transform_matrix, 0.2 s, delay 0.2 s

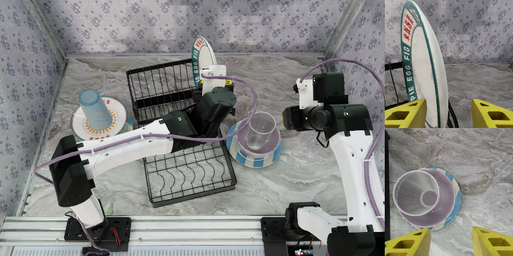R 257 -285 257, 55 7 -83, 13 -99 0, 35. L 325 -61 329, 95 -20 -24, -18 -98 10, 36. Camera -186 3 947, 51 1 -86, 0 -100 -1
right matrix: 0.825 0.125 0.551 0.257 0.106 -0.992 0.067 -0.285 0.555 0.004 -0.832 0.257; gripper: 0.035
left matrix: 0.254 -0.175 0.951 0.325 0.056 -0.979 -0.195 -0.061 0.966 0.103 -0.239 0.329; gripper: 0.036

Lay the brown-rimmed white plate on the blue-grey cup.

right matrix: 0.824 0.127 0.552 0.257 0.109 -0.992 0.066 -0.285 0.556 0.006 -0.831 0.257
left matrix: 0.251 -0.174 0.952 0.324 0.048 -0.980 -0.192 -0.060 0.967 0.093 -0.238 0.337; gripper: 0.000
